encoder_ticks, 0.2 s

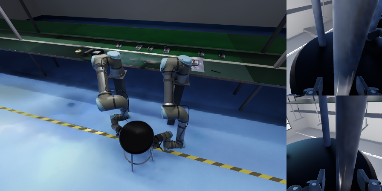R joints 101 -228 -24 112 39 155, -529 -74 399, -63 67 38, -68 -72 14, 54. L joints 115 -205 -83 -39 247 10, -487 124 400, -53 -70 48, 77 -64 -8, 56. Camera -1021 -153 1481, 70 14 -70, 18 -98 -2
3195,-544,1776,3325,2488,3810,54,3352,-285,1103,1608,4855,2157,56

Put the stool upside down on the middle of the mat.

3195,-544,1776,3325,2488,3810,13,3352,-284,1102,1607,4856,2158,14
